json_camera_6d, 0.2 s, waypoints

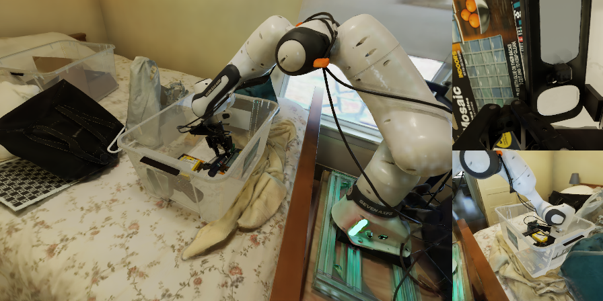R -14 21 1031, 25 88 40, -77 -7 64, 61. Camera 670, 7 -79 -62
{"arm": {"position": [-0.014, 0.021, 1.031], "rotation": [-0.590, 0.468, -0.658, -0.767, -0.071, 0.637], "gripper": 0.061}}

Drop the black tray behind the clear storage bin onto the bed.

{"arm": {"position": [-0.008, 0.024, 1.026], "rotation": [-0.582, 0.463, -0.668, -0.774, -0.063, 0.631], "gripper": 0.021}}
